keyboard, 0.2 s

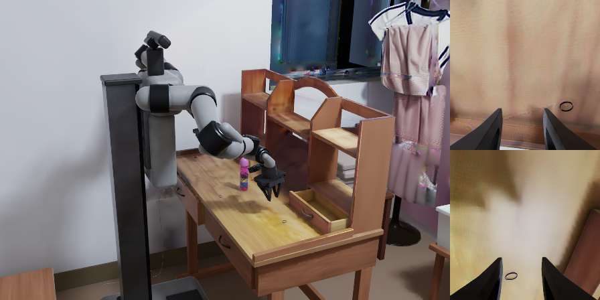R 177 761 1582, 17 98 8, 82 -18 54, 32. L -89 763 2144, 9 99 14, -92 14 -36, 33. Camera 831, 0 34 94, 100 0 0

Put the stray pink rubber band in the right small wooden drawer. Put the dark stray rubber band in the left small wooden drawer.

R> a42 f15 w34 k3 q5 j5 z2 L> a30 f15 w10 q1 j4
